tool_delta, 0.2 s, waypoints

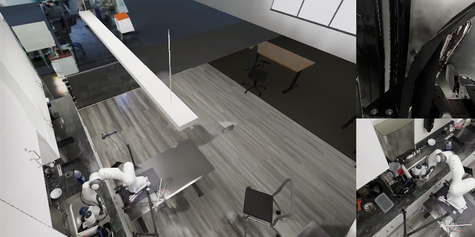R -914 2367 533, -2 97 -23, 93 -7 -35, 26. Camera 2381, 0 72 69, 100 0 0

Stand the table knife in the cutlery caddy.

R500495501502500520501
